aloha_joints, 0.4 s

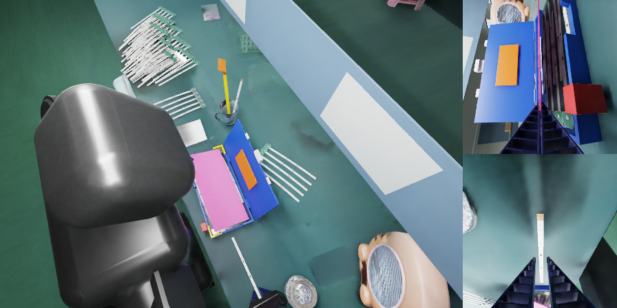R joints -35 -95 81 -112 -106 25 7, 177 -322 49, 1 30 -95, -100 3 0, 19. L joints 33 25 8 -83 130 70 -61, 169 234 69, 63 -74 -24, -31 4 -95, 3. Camera 142 -192 969, 19 37 -91, 89 -46 0
[0.583, 0.432, 0.138, -1.449, 2.262, 1.221, -1.072, 0.03, -0.608, -1.661, 1.414, -1.962, -1.851, 0.434, 0.129, 0.18]

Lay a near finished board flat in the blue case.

[0.572, 0.429, 0.136, -1.432, 2.262, 1.225, -1.064, 0.00, -0.608, -1.661, 1.414, -1.962, -1.851, 0.434, 0.129, 0.19]
